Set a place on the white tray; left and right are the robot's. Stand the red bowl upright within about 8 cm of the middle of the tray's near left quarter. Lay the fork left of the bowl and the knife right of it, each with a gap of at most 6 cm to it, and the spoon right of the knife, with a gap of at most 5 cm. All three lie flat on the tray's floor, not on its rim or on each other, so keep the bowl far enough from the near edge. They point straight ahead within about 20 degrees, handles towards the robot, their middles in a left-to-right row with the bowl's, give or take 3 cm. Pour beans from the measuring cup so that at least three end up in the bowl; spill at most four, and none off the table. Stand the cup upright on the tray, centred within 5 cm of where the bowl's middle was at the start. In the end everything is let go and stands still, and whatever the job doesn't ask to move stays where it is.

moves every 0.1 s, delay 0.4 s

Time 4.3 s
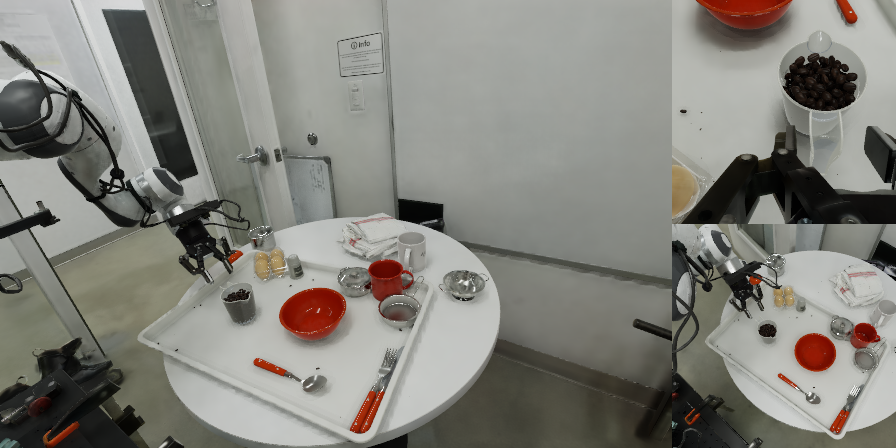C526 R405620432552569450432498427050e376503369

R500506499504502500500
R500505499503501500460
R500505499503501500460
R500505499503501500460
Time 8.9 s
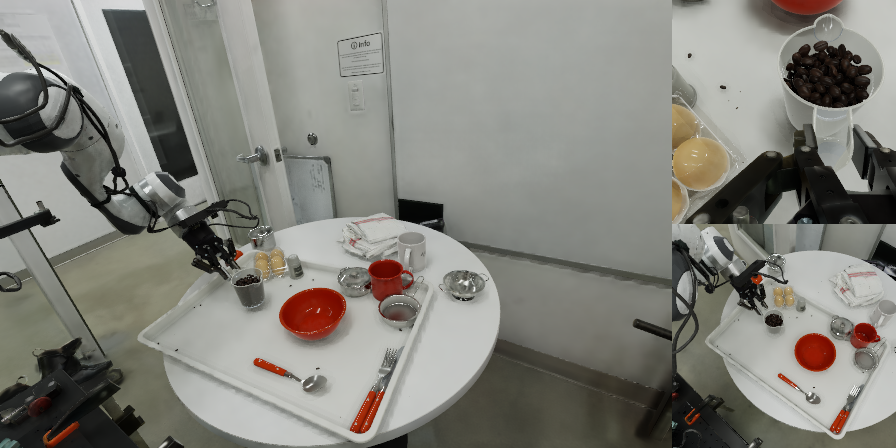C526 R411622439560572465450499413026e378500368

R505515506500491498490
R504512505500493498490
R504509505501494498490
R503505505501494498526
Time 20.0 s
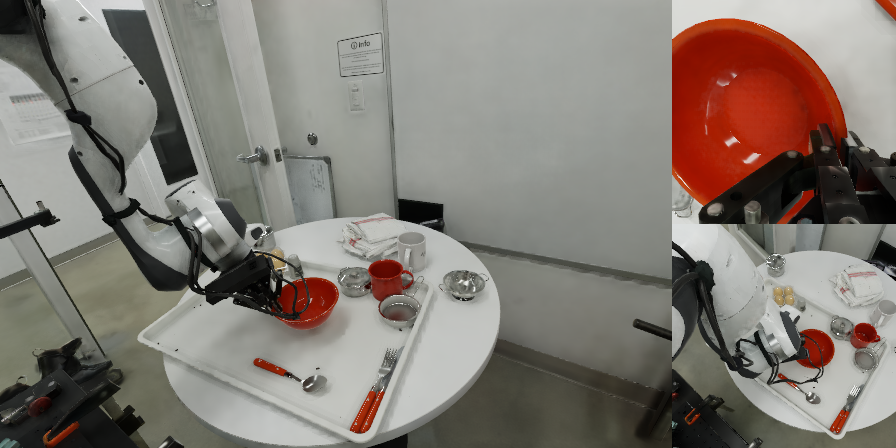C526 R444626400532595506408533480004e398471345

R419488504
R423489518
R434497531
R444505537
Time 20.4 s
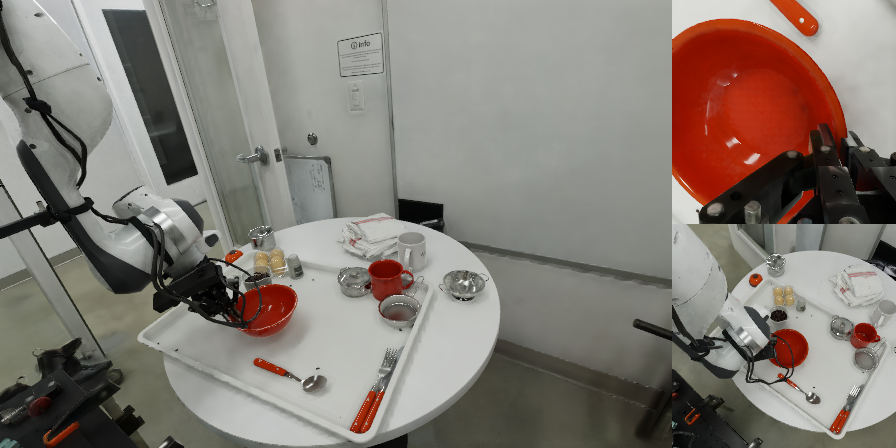C526 R419625397531595506407532479004e387467345

R464515532
R480526525
R494530515
R500530508
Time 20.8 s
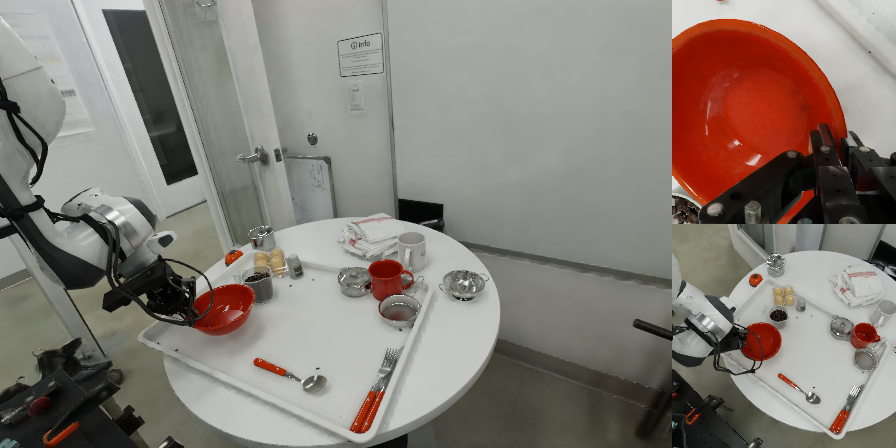C526 R394624401532595506408532479004e377465345

R501525507
R501520507
R500513507
R501509507
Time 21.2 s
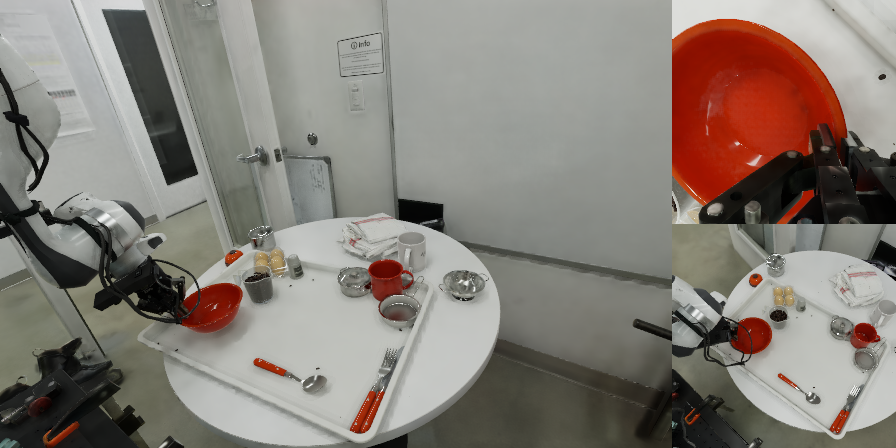C526 R386628406533594506408533479004e373468349

R501504506503499500530
R501502506503499500530
R500501506503499500528
R500501506503499501518
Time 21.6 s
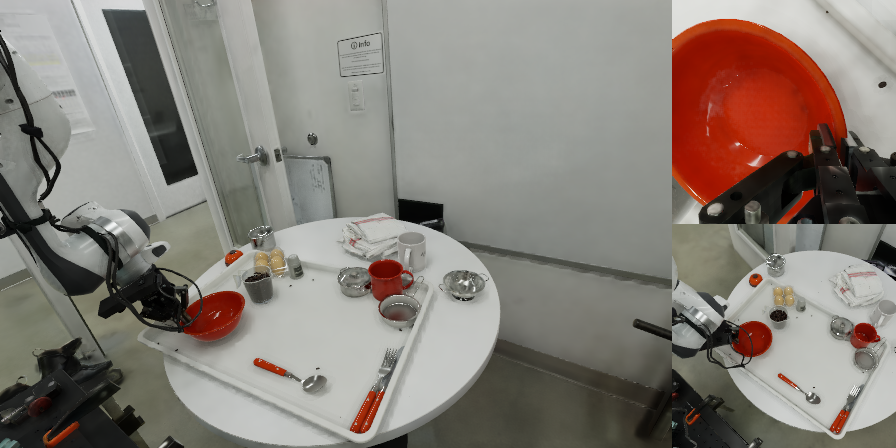C526 R386633406533594504408533480004e373472352

R500501506503499501509
R501501505
R501501505
R501502504
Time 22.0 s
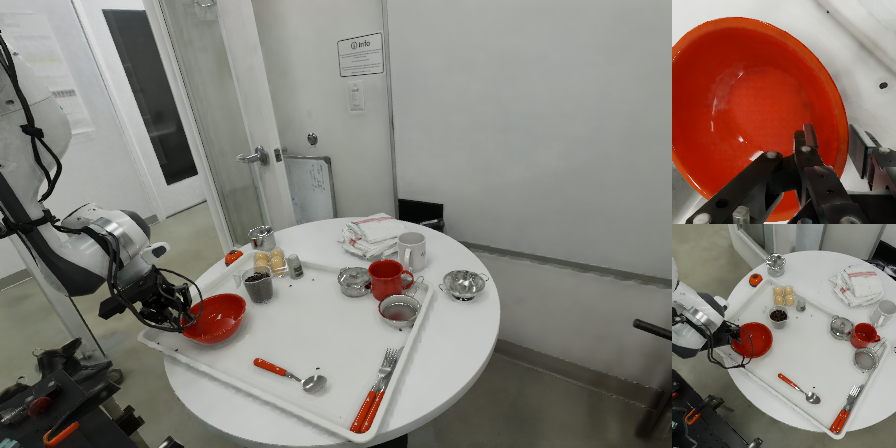C526 R386633406534594504408534480030e372472352

R500502503
R499503502
R499503501
R499502501
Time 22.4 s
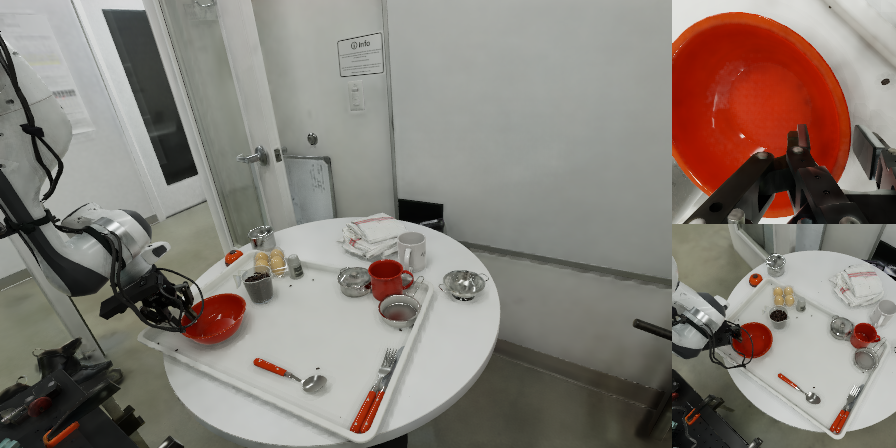C526 R387633407533594506408533480034e372472352

hold
hold
hold
hold
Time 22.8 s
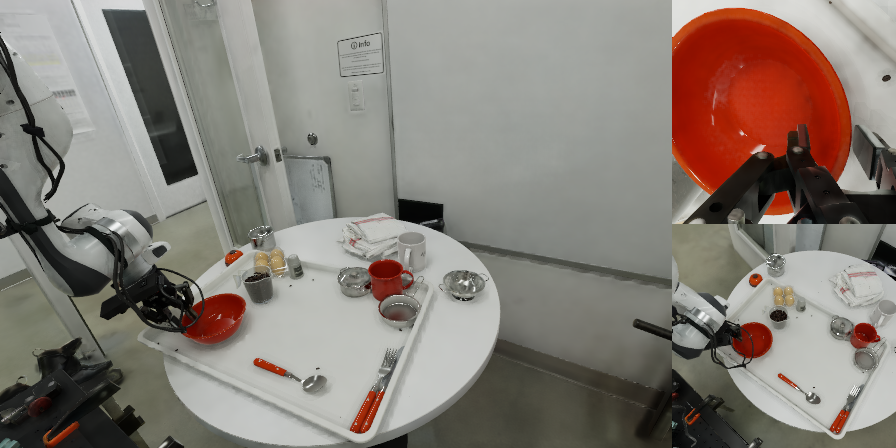C526 R386633407533594507408533480034e372473353

hold
R498493499
R496486498
R494470503497497498500
R492454507494494496500
R503448521485484491500
R514448533476475487500
R526458544469469486508
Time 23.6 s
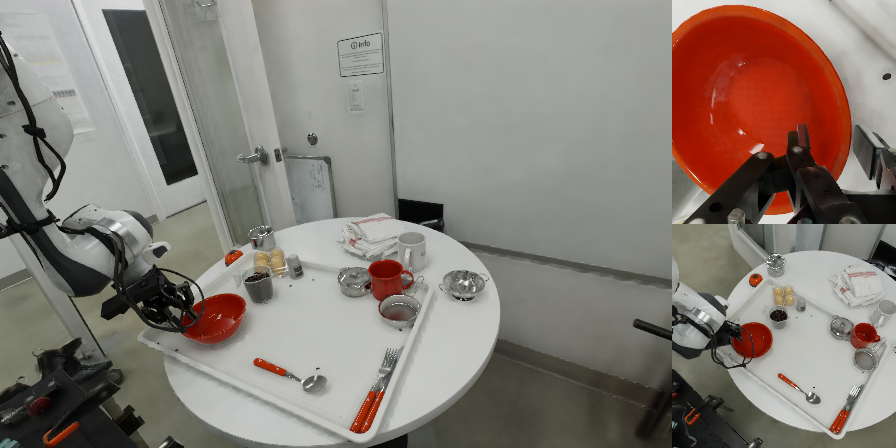C526 R386633408533594507408533480034e372472352

R532471550465468487508
R534485553461468489510
R534497555458469491500
R531507554458472493508
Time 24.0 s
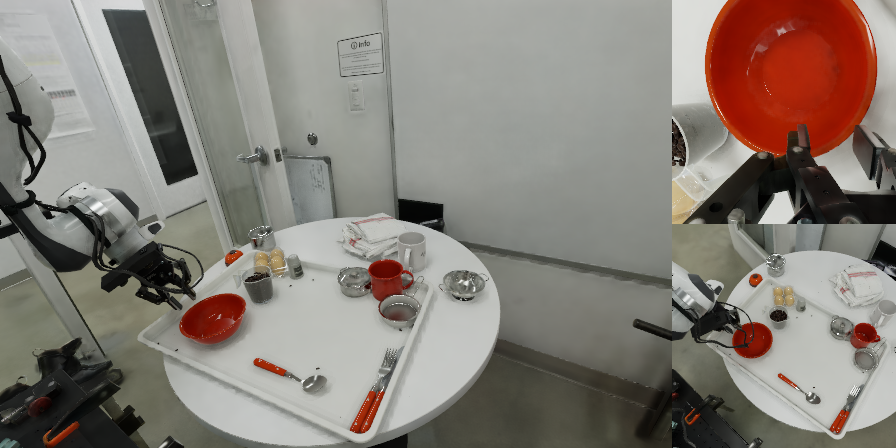C526 R387621416542591501417539460035e372469349

R528511553459475495500
R519513542467482498500
R512511531474488500500
R504508517483494501500
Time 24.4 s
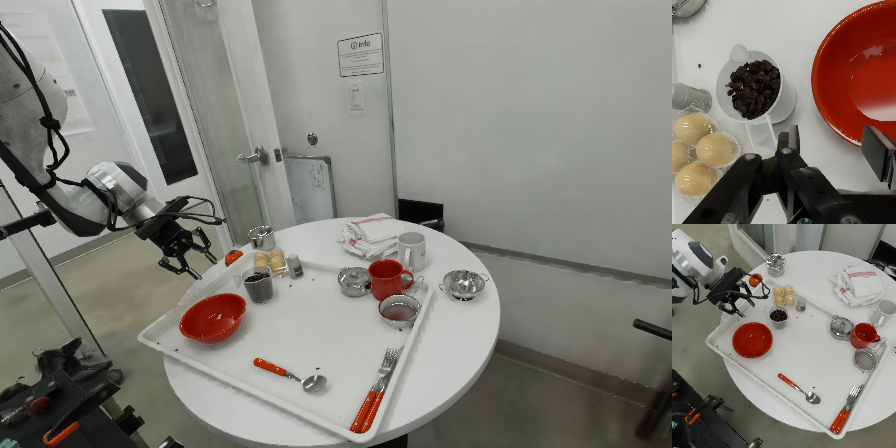C526 R399611433558580488443530424046e372476355

R498504507489498502500
R494500501492500503500
R493498497494501503500
R493497495495502503500
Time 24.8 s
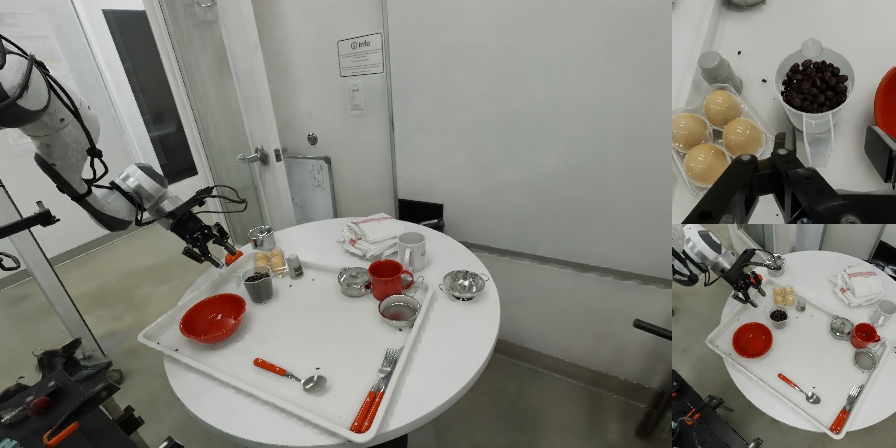C526 R408614445567571478461508408050e372492365

R493498494495502503500
R494499494496502503500
R496500496497501502500
R499501498
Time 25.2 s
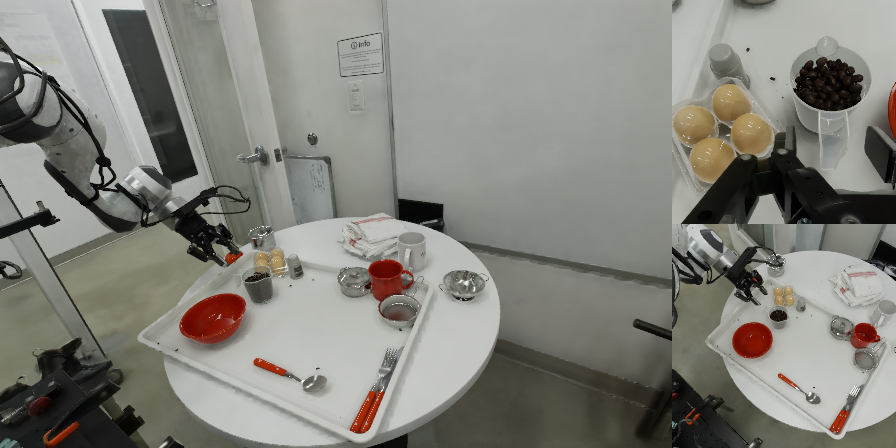C526 R408615448568570477463504407050e371497367

R501502499
R502502499
hold
hold
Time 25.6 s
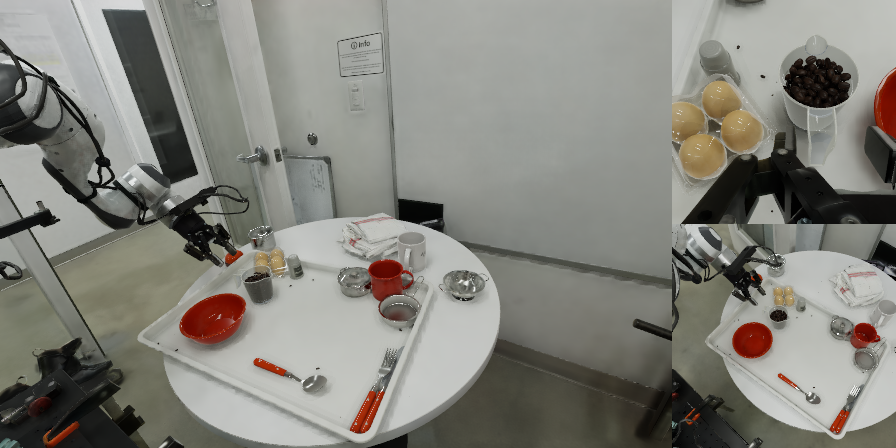C526 R406614447566570473462500407050e371497367

hold
hold
hold
hold
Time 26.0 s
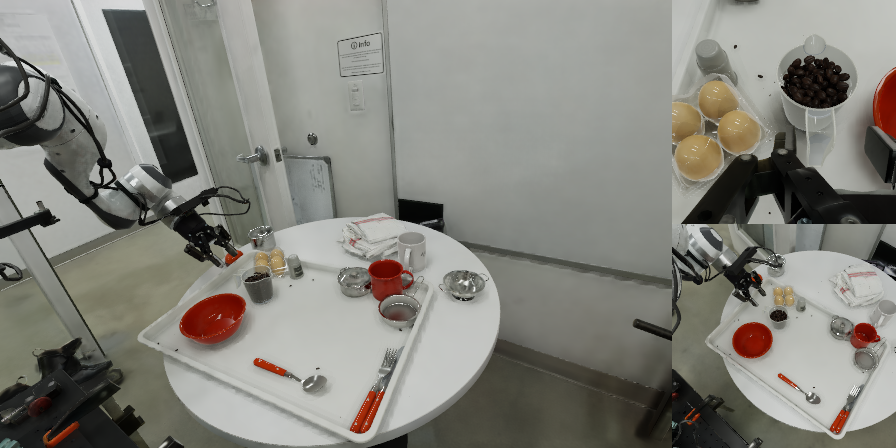C526 R407615446566570472462499408050e372498368

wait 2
R504506501
R508513501
R513524500
R517533499
R517533500
R516529500
R512520502503499499500
R509513504503498498500
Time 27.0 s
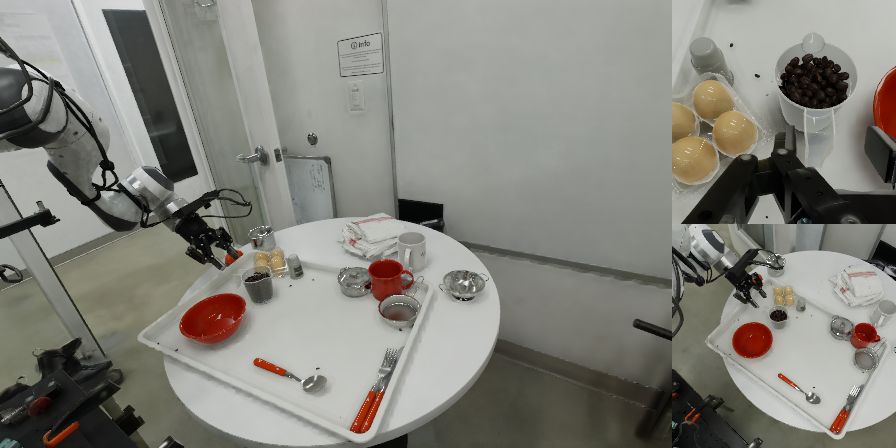C526 R408617445565570471461498408050e372499368

R507507505503498498500
R506503506503499497500
R506502505503499497460
R506502505503499497460
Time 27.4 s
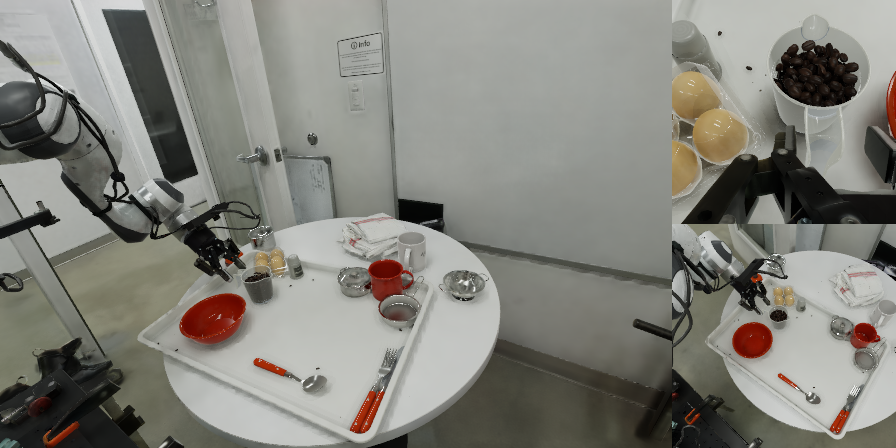C526 R411626443564571470461497408050e374503369

R506503504503499497460
R505502504503499497463
R504502503502499498473
R503502503502499498475
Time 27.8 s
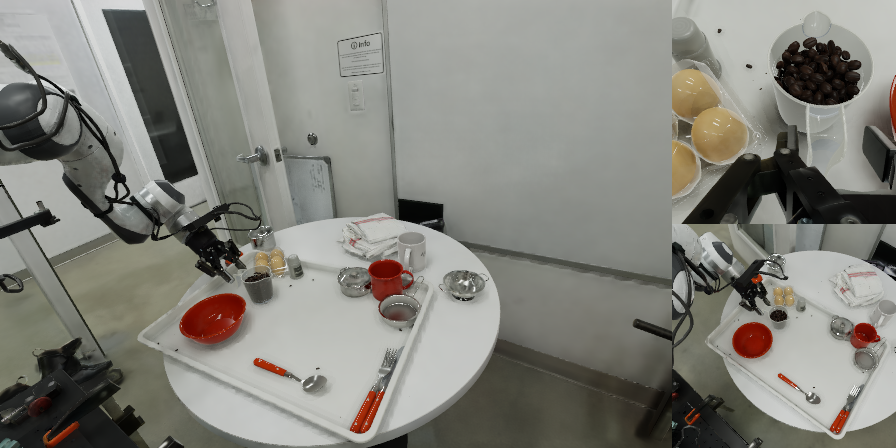C526 R411626443564571470461497408043e374504369

R503501503502499498475
R503501502502499498475
R502496502
R502491502
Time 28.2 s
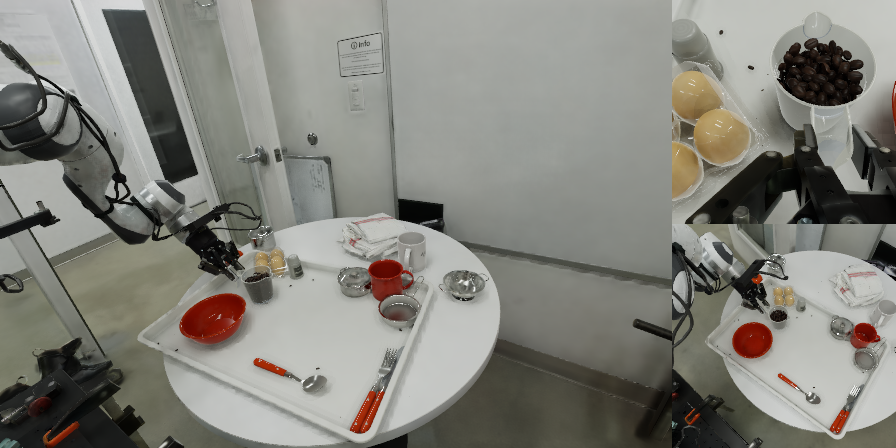C526 R412626443564571471461498408026e374504369

R501482500
R501474500
R501470499
R501469498
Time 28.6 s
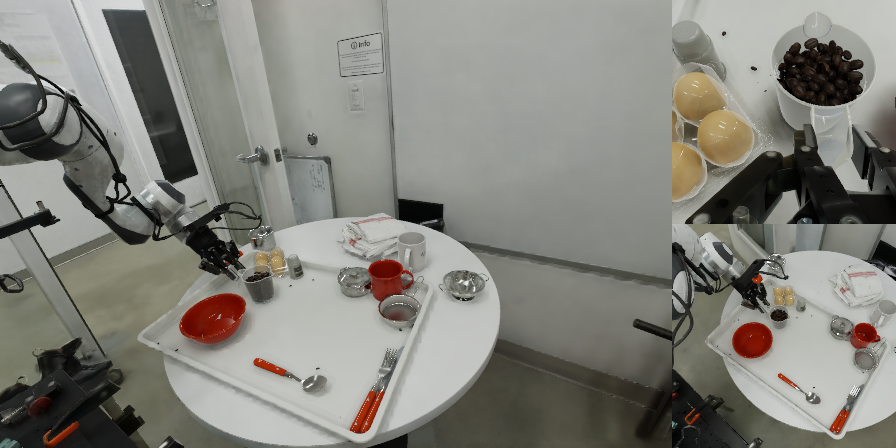C526 R412626444564571472461499408026e374504369

R501475494
R500480491
R500485490
R500487490
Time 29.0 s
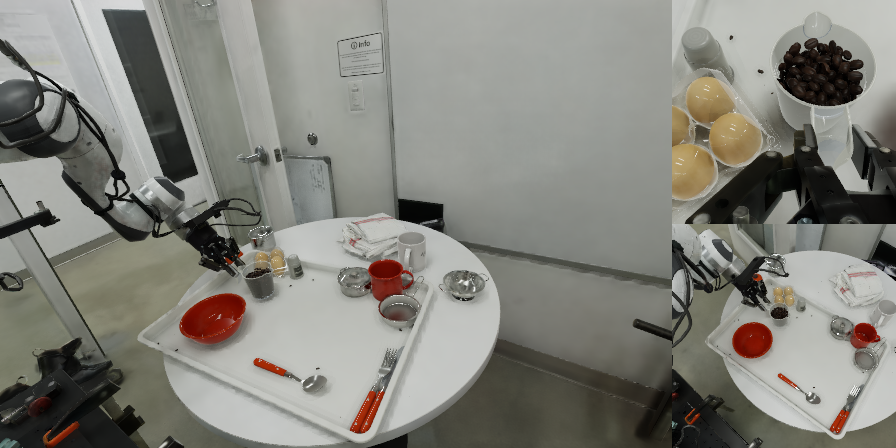C526 R412623446565571473461500408026e374503369

R500487491
R500487491
R500487493
R500489494
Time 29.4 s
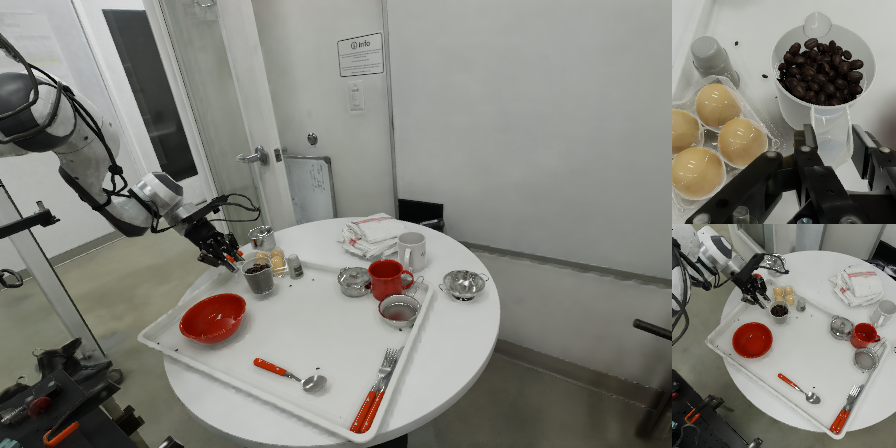C526 R412621446565572474461501408026e374501368

R500493496
R501498498
hold
R501503500
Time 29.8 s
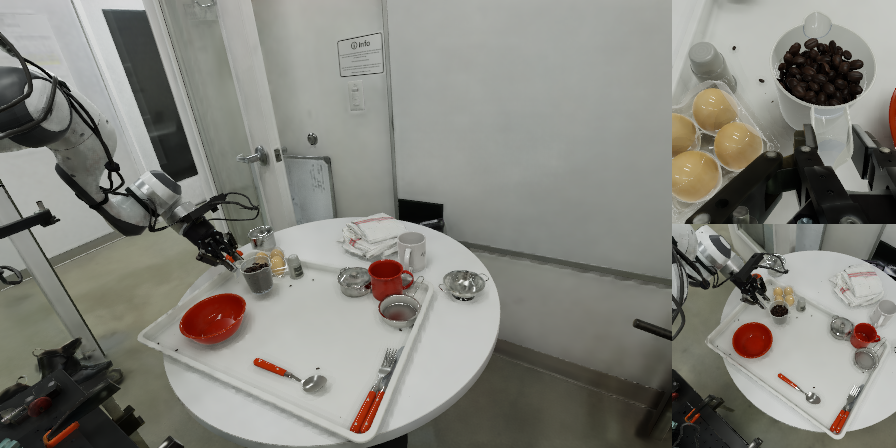C526 R412619445565571473461501408026e374499368

R500503501
R500502502
R500502503
R500502503
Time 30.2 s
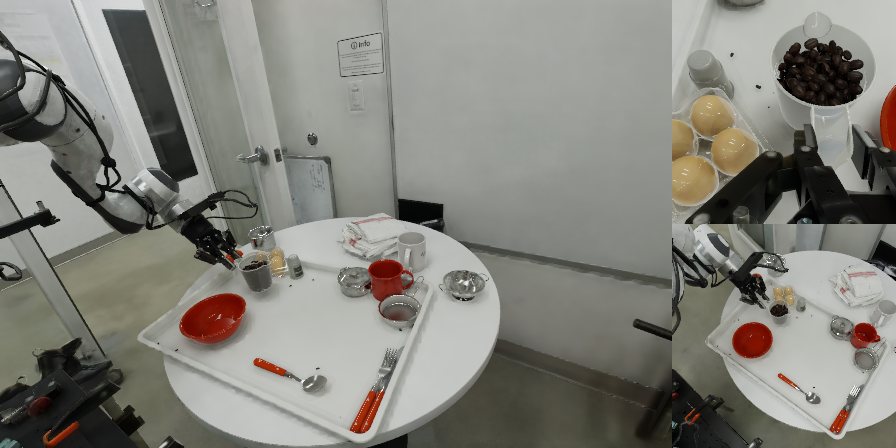C526 R412617443566570473462500408026e374497367

R500502503
R500502503
R500502503
R499494502
R499486502
R490466495502501504490
R480448488503501508490
R460443473506503515490
R443446459508505522490
R432462448510505527490
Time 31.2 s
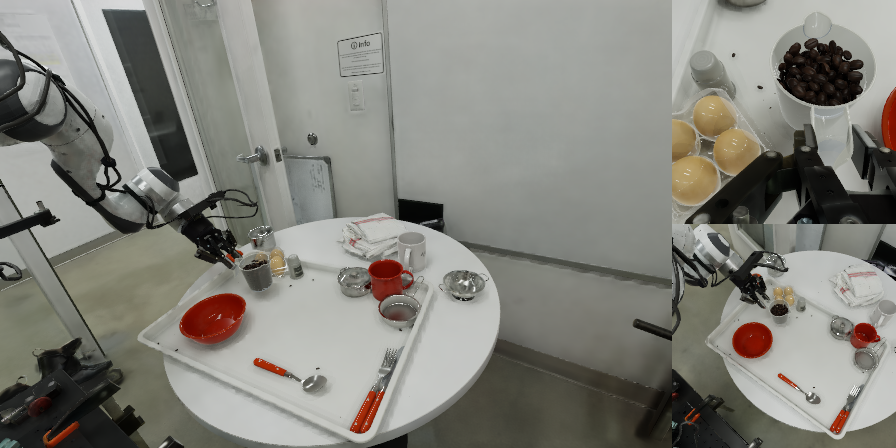C526 R412616444566570473462500408026e374495366

R429476442512505529490
R434487440513506530490
R438492440513506531490
R459492450514505531490
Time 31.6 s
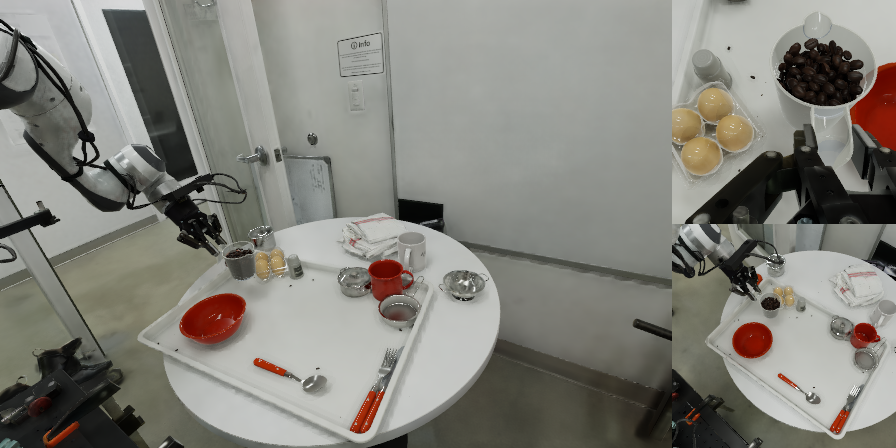C526 R402603442556579476459500409026e374483360

R479489460514504531490
R501492470517503533490
R515496476519502535490
R524499478520502534490
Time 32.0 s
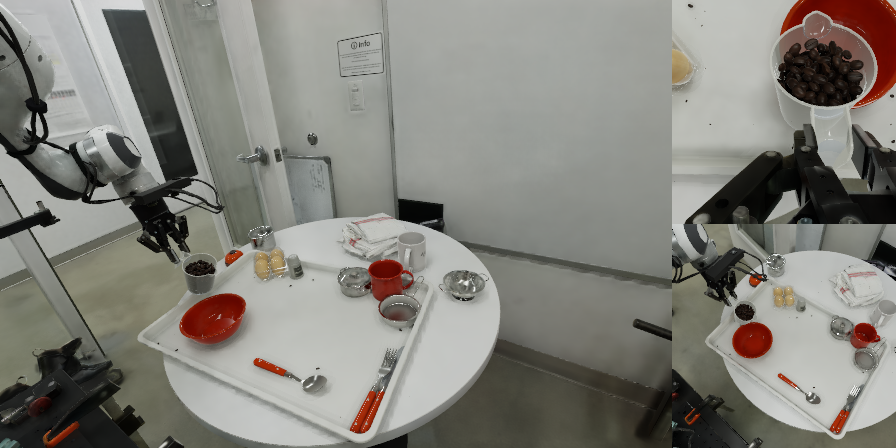C526 R382600429528595483455498411026e378466346

R527501479520502533490
R526499482519502530490
R524498485518501528490
R521501490517501526490
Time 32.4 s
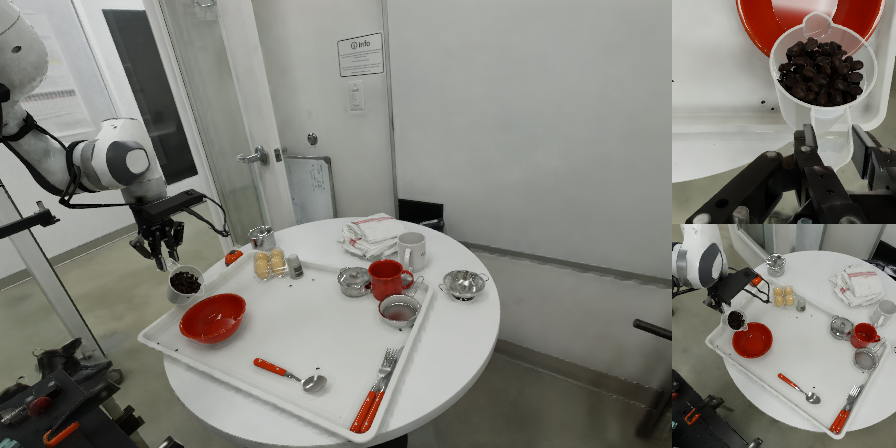C526 R380600422491600497454493411026e386459335

R518504492516501526490
R516506494515501526490
R515506496515501527490
R516504500515501527490
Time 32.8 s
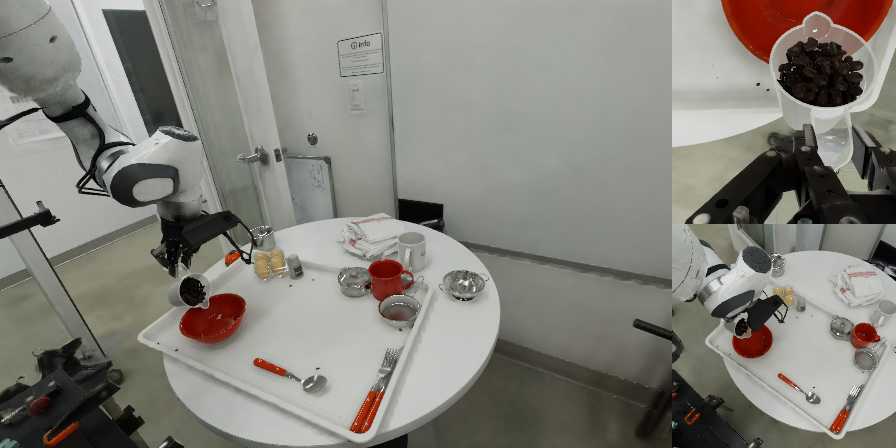C526 R389600415460591514455494411026e399459327

R518501503515502528490
R519499504515502528490
R520498505516502528490
R517499505514502524490
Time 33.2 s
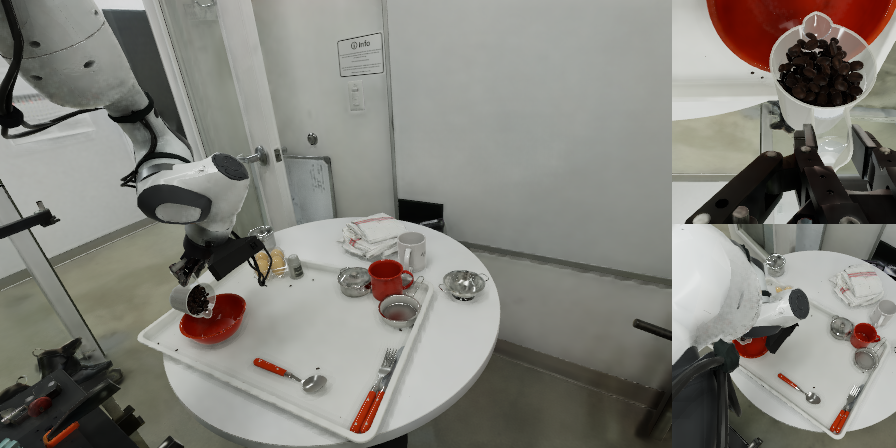C526 R396603409439576524457494410026e414464322

R514500506511502519490
R508499508507502513490
R503497508505501507490
R500495507503500504490
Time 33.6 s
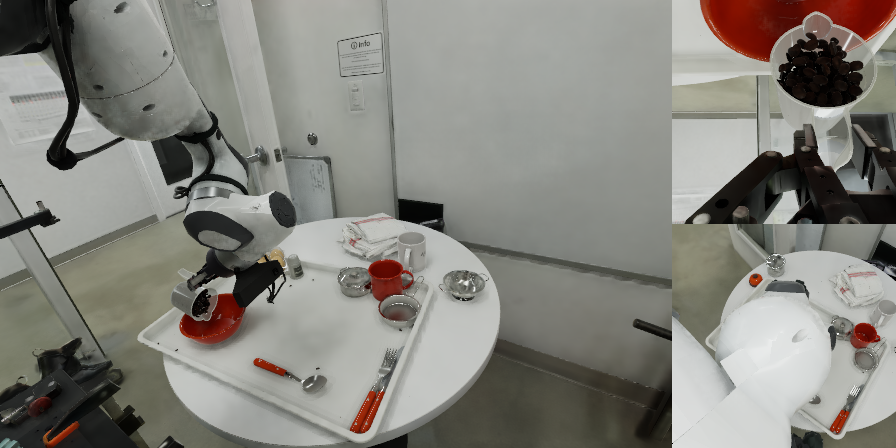C526 R402604407423555532458494409026e429474317

R499493505502499502490
R500493505
R500494504
R500495504
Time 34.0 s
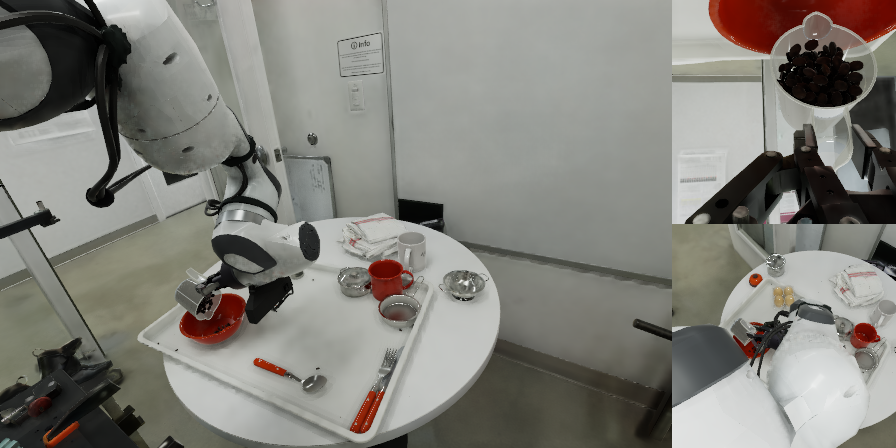C526 R405606407417543537457495410026e437482314

R499497502
R499498501
hold
hold
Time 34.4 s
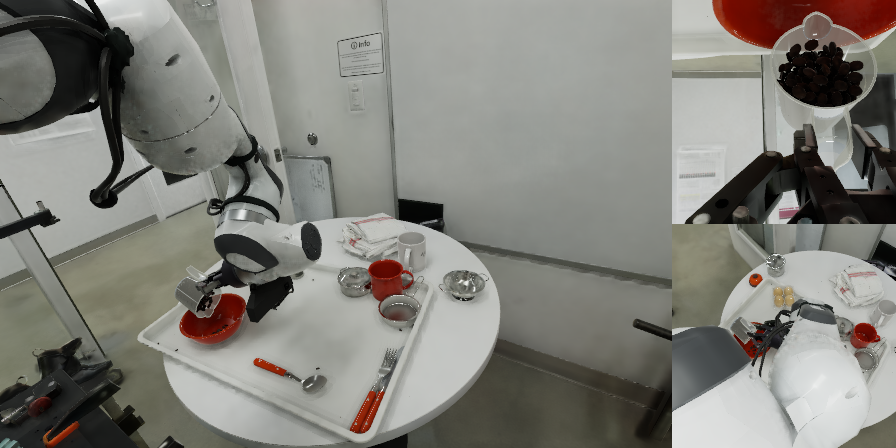C526 R405605408417541537457495410026e437483315

hold
hold
R497499501498501497490
R495497502497501494490
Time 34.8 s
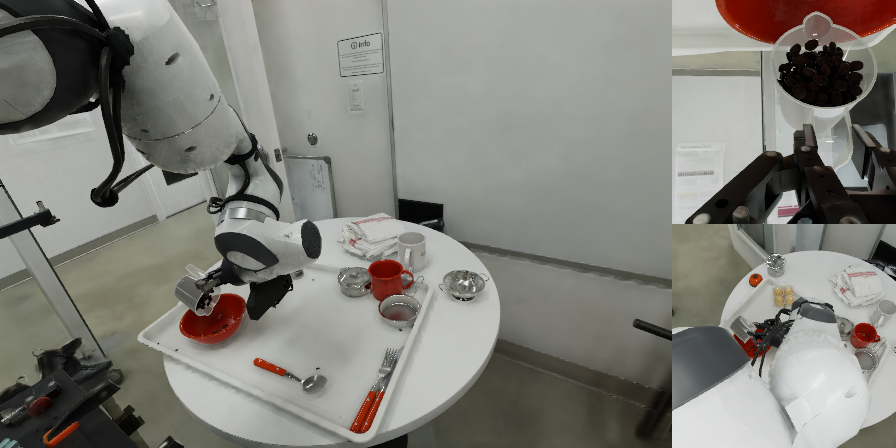C526 R404604408417541537458496409026e437482315

R487493506493501486490
R480490508488501477490
R471487508483501469490
R466483508480501462490
R466481506479501458490
R469479503479501457490
R476481501480502457490
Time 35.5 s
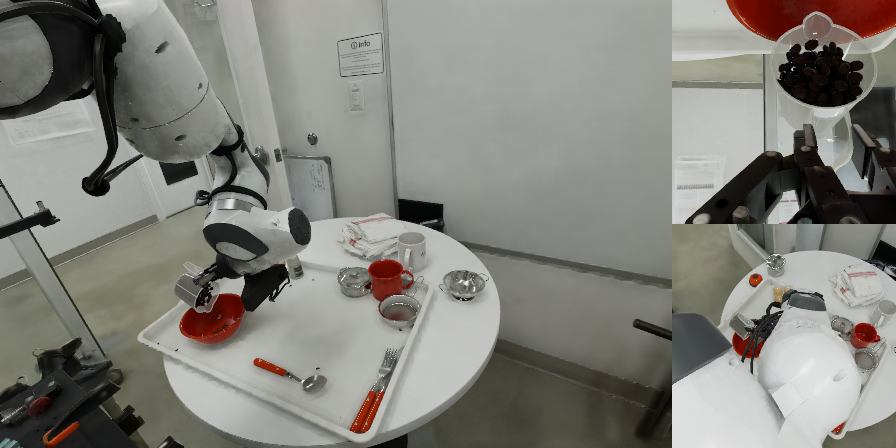C526 R401603412421549535458496410026e432478317

R484484500482503458490
R501488500486504463490
R513490501490505468490
R538493501489506470490
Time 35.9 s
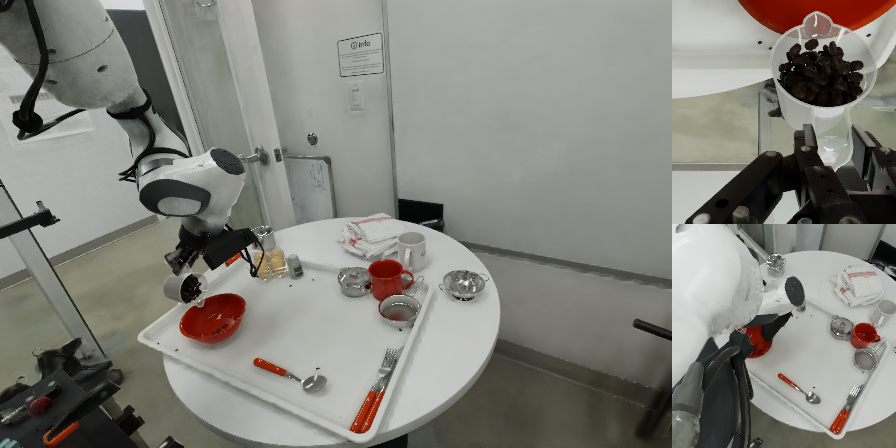C526 R387599418442579520459493409026e411464325

R557494502487507470490
R571495502485509471490
R576495503484511472490
R578499504484513474490
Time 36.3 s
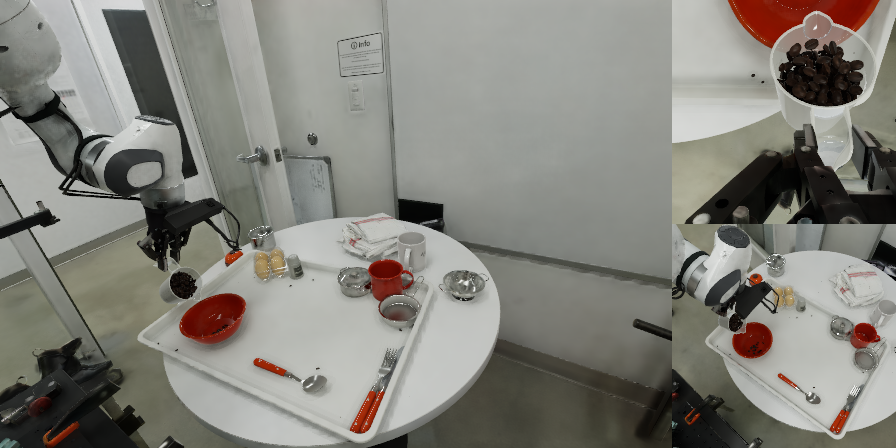C526 R383597418474597504458493410026e393457329

R578503504483514475490
R579508504484515477490
R580511505485515477490
R580516505485514477490
